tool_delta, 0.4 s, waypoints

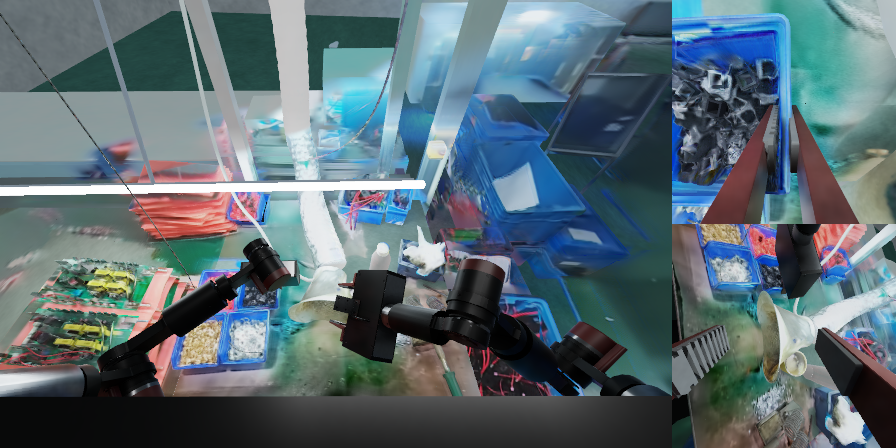R 9 553 237, -49 75 44, 24 -38 90, 70. L -174 749 379, -4 98 22, 100 3 5, 7. Base. Camera 817, 0 77 64, 100 0 0

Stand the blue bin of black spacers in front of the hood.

R500500500500500500501 L521497474503472507493 B500500500
